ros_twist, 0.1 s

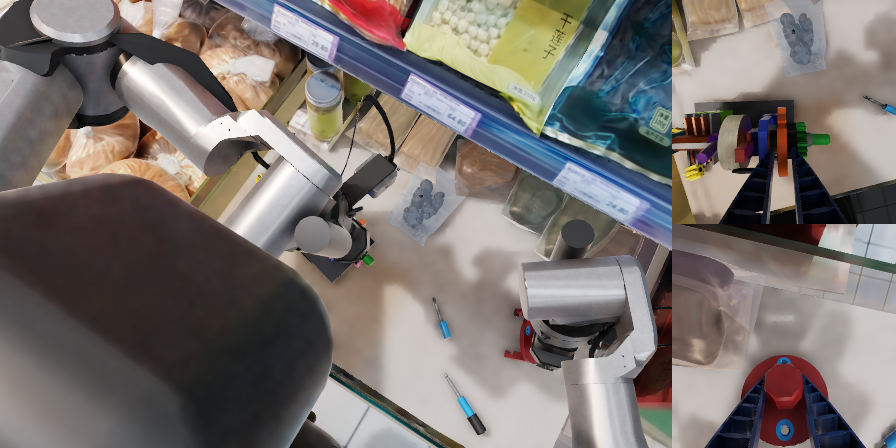R 375 -334 46, 6 -23 -97, -97 -24 0, 32. L 323 11 144, 32 -8 -94, -22 -97 0, 17. Camera 112 -112 886, 28 18 -94, 54 -84 0

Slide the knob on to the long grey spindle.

right_twist: {linear: {x: 0.001, y: -0.004, z: 0.000}, angular: {x: 0.01, y: -0.02, z: 0.01}}
right_gripper: {position: 0.000}
left_twist: {linear: {x: -0.004, y: 0.001, z: -0.004}, angular: {x: 0.00, y: 0.00, z: 0.00}}
left_gripper: {position: 0.025}
